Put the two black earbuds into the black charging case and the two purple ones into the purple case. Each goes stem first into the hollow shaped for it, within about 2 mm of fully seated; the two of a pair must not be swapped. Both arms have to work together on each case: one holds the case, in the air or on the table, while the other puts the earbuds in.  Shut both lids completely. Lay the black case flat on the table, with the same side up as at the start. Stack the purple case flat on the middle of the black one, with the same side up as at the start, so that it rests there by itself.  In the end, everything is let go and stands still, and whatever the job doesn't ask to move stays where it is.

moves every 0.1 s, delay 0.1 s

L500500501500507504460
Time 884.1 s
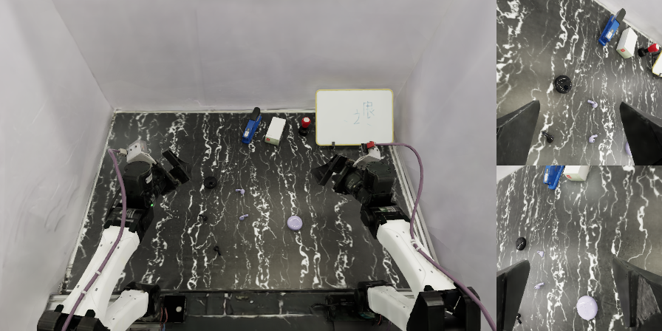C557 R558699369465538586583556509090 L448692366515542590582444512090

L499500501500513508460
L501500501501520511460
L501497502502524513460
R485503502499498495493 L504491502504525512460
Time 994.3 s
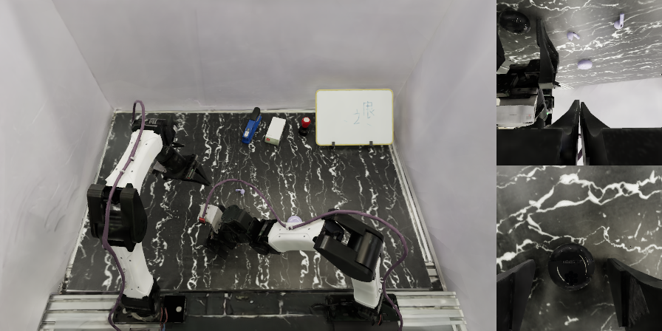C557 R472740332426562525532500595079 L469705360546588488533495594000

R500490498 L507494501521524497500
R500482498 L508492501522525497500
R499472498 L509491501522525497500
R509461502500505501500 L509491500521523497500
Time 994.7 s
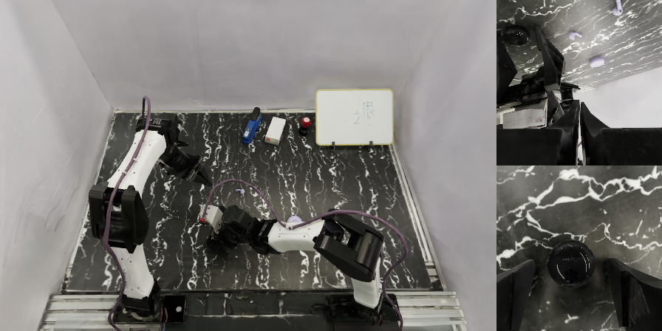C557 R473741331427564525532500595079 L471704360546589492552481583000

R517448506501510503500 L509493500519522498500
R522446508501513504500 L508493501517519498500
R533457509500514503500 L508493501516518498500
R544475508498514500500 L508493502516517498500
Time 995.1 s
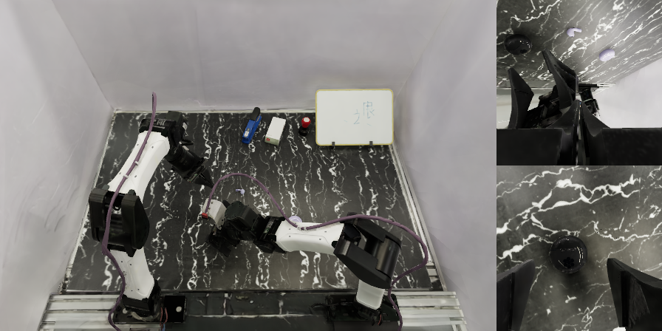C557 R476729332427561530537498593079 L473703358546589495567469568000

R553489508497515497500 L508492502516517498500
R556491510497515497500 L509491501517517497500
R554488510498515499500 L509490501518517497500
R551487510498513500500 L510490501517517497500
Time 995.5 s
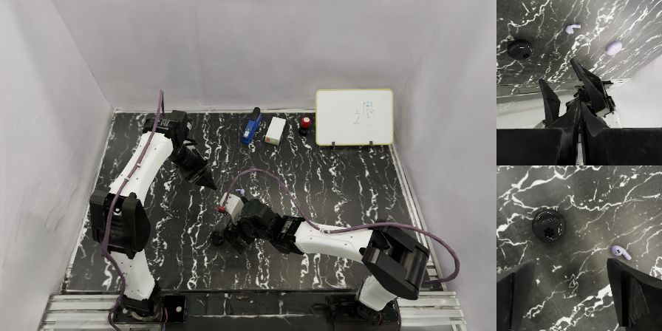C557 R488727334431563537546498589079 L475702357547588496574463556000

R552490510498513500500 L510491500517517497500
R552493509498512500500 L511493500516517497500
R552496507498512500500 L511493501516517497500
R552498507498512500500 L511493500516517497500
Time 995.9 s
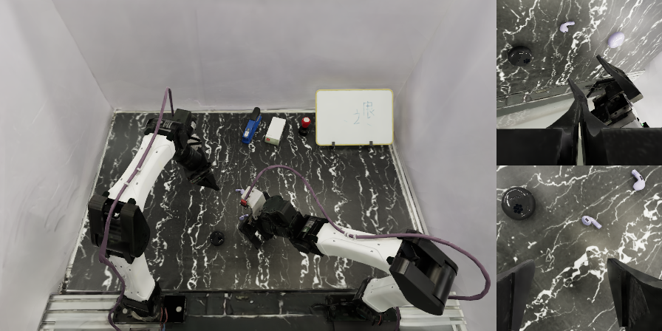C557 R504724337437562546557498582079 L478699355548588500581455537000

R550499506498511500500 L511493499516517497500
R549501506498511500500 L512492500516517497500
R549505505497511500500 L512492499516517496500
R548507504498511500500 L512493499516517496500
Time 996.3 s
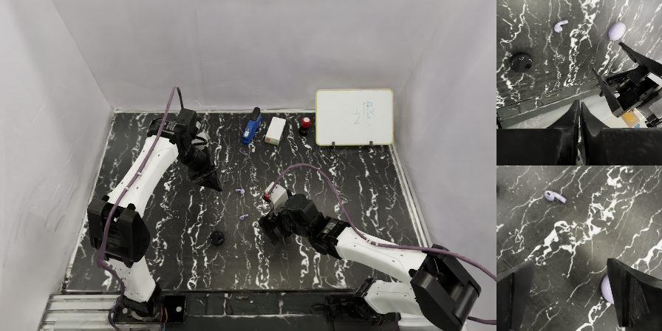C557 R519724340443562554567498574079 L481697353549587502585451519000

R547509503498510499500 L512493500516517496500
R543517502498511499500 L513493499516518496500
R539523502498512500500 L514493498516519496500
R532525502498511500500 L514494498514517496500
